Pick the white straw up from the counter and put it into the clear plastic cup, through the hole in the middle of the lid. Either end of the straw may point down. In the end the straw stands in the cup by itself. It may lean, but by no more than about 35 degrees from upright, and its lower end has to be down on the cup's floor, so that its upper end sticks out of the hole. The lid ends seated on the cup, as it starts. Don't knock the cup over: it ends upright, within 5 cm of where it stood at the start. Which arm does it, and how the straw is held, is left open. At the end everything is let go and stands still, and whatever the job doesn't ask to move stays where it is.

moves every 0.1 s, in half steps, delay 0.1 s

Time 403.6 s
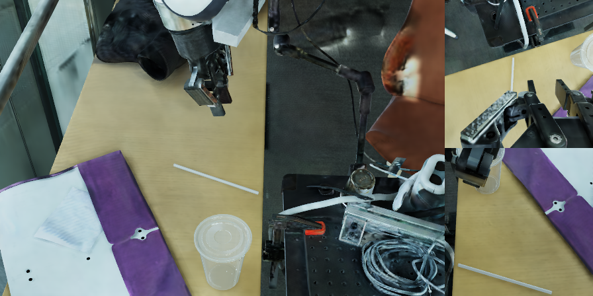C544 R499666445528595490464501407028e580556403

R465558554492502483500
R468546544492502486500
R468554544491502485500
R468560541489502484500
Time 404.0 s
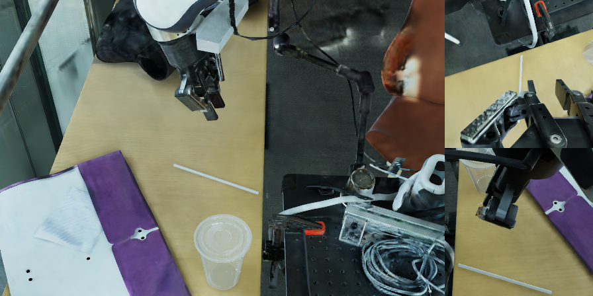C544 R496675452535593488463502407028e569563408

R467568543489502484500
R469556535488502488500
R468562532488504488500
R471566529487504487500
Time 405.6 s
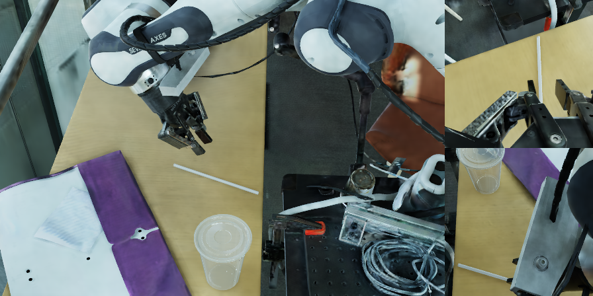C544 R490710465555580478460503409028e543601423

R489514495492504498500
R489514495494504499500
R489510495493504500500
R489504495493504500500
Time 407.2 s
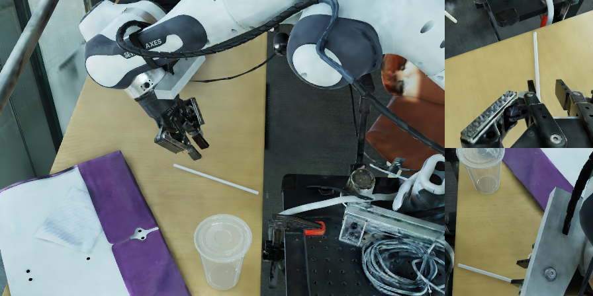C544 R488713465556579474458500409028e541608425

hold
R507524497
R511544493
R513550494
R513558494
R512554496
R510546495
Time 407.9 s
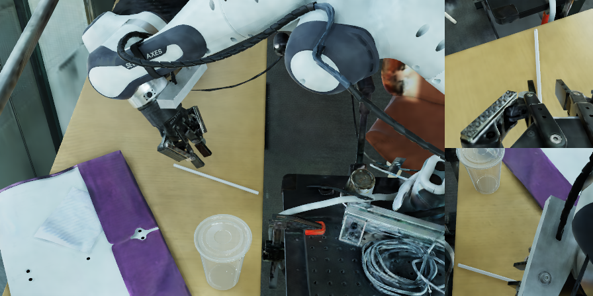C544 R490719464557578474458500409028e541611425

R510538495
R508532495
R508528495
R507526497
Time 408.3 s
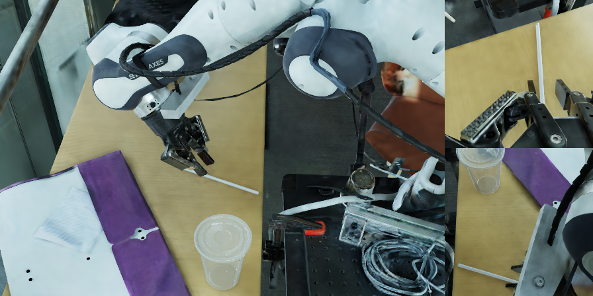C544 R491724463557578474459500409028e540613425

R507526497
R507520497
R506520499
R504518498
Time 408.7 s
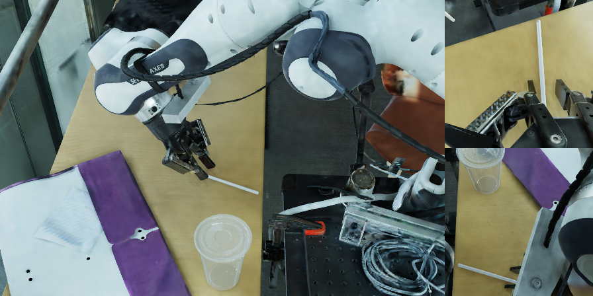C544 R491726463557578474459500409028e540613426

R504516498
R503514499
R503510499
R503510499
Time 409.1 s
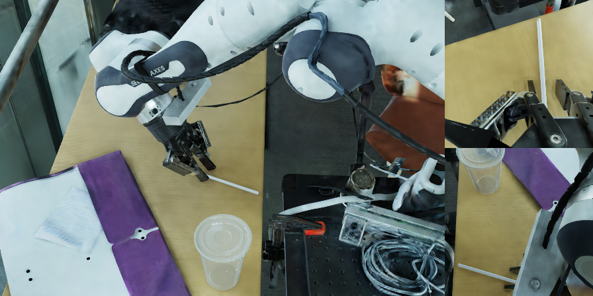C544 R492727463557578474459500409028e540614426

R503508499
R503508499
R504506498
R504502498
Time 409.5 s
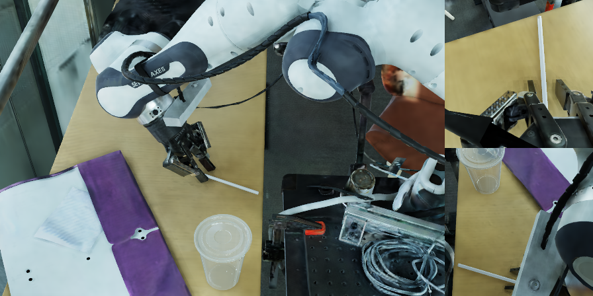C544 R491728463557578474459500409028e540614426

R504502498
R504502498
R504502498
R504502498
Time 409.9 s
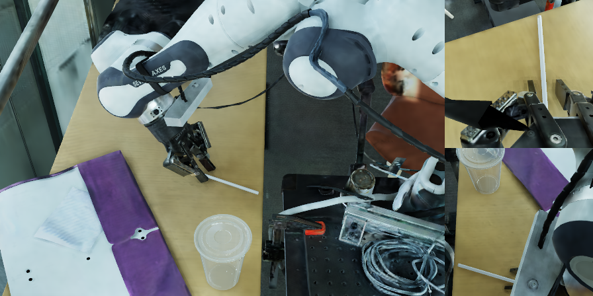C544 R491728463556579474459500409028e540613425

R504502498
hold
hold
hold
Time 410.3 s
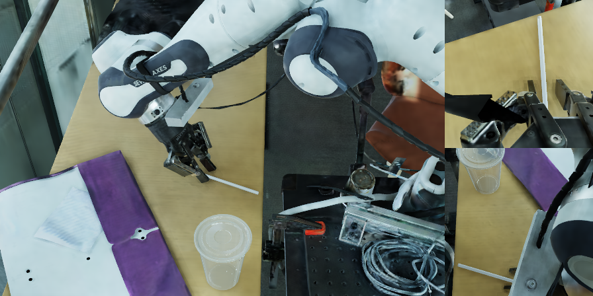C544 R492728463556579474458500409028e540612425

R501502498501500498472
R501502498501500498472
R501502498500500500474
R499504497500500500490
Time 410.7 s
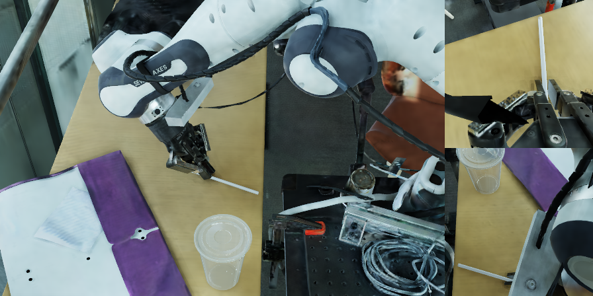C544 R492728463556579474458500409008e541612425

R498502496
R498502496
R498502496
R498502496
R498502496
R498502496
R498502496
R498502496
R498502496
R498502496
R498502496
R498502496
R498502496
R498502496
R498502496
R498502496
R498502496
R498502496
R498502496
R498502496
R498470499502502504496
R500436500503504507496
R503392502510512518496
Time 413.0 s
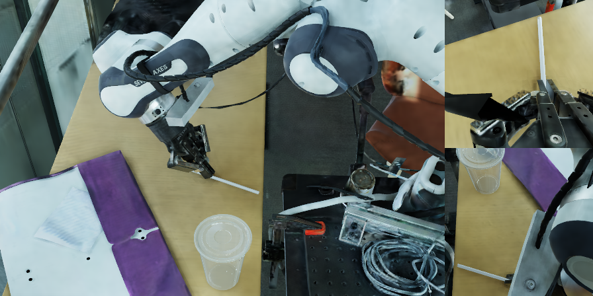C544 R492728463556579475458500409004e541610425

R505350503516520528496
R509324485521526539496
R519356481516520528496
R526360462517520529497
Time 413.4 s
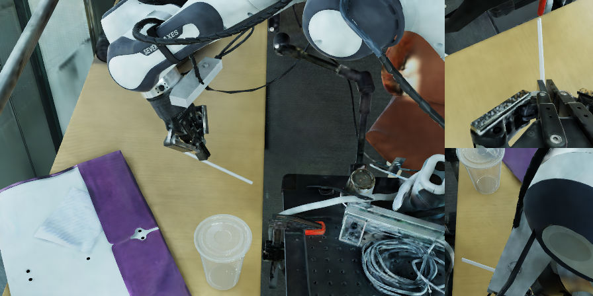C544 R490713464542588477451500413002e547593422

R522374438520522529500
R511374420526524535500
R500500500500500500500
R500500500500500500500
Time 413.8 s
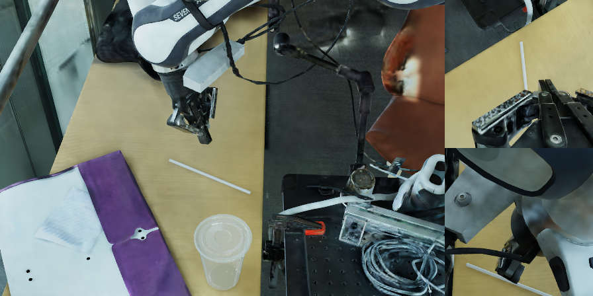C544 R491697457527595482443500418000e559572415

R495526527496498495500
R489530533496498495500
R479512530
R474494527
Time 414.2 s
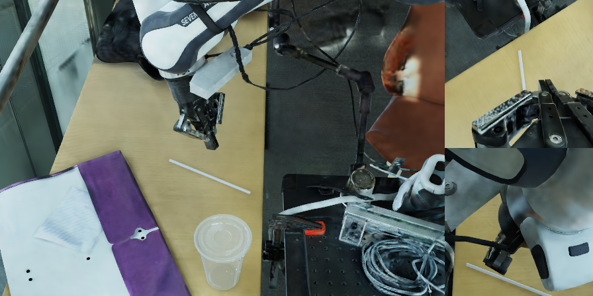C544 R494700455529594481442501419000e561571414

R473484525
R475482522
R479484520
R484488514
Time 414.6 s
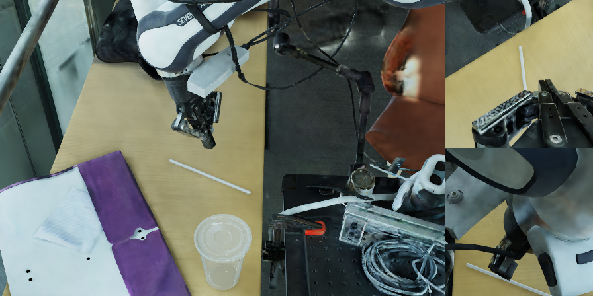C544 R493699457528594481443500418000e559572414

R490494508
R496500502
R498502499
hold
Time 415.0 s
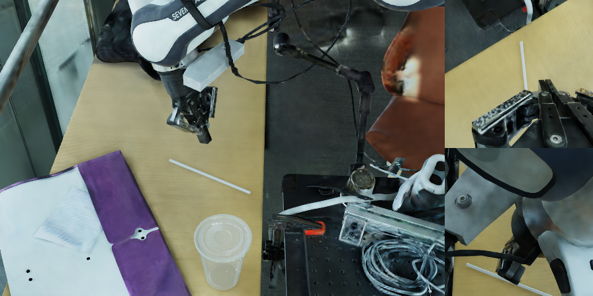C544 R491698459528594481443500418000e558573415

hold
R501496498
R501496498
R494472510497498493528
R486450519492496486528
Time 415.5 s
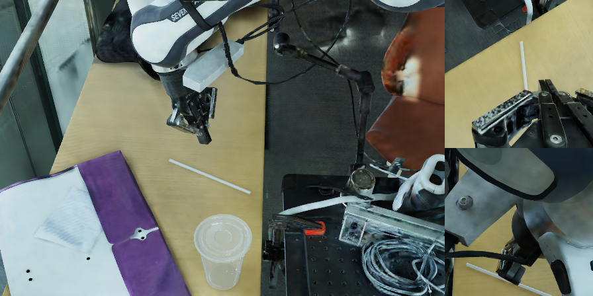C544 R491698459528594480443500418001e558574415

R474478538489492479526
R465522554487490476513
R467556555489492479500
R472584549489492479500
